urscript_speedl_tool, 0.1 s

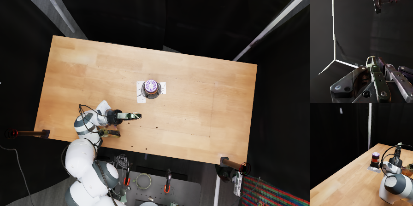R -77 1308 82, 85 -53 0, 53 85 -2, 9. Camera 1582, 0 99 11, 100 0 0

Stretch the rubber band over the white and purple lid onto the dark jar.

speedl(in_tool([0.000, 0.000, 0.000, 0.00, 0.01, -0.02]), a=5)
rq_move(229)
